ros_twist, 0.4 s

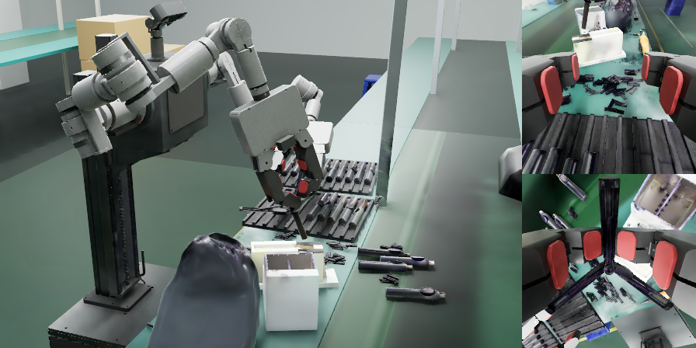R 546 -295 252, 32 12 -94, -57 -77 -29, 3. L 427 23 169, 8 -91 -41, -100 -5 -8, 106. Camera 935 -1681 852, -32 88 -34, 94 34 0

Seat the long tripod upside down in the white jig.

right_twist: {linear: {x: 0.003, y: 0.007, z: -0.014}, angular: {x: 0.04, y: 0.03, z: 0.01}}
right_gripper: {position: 0.000}
left_twist: {linear: {x: 0.000, y: 0.000, z: 0.000}, angular: {x: 0.00, y: 0.00, z: 0.00}}
left_gripper: {position: 0.106}
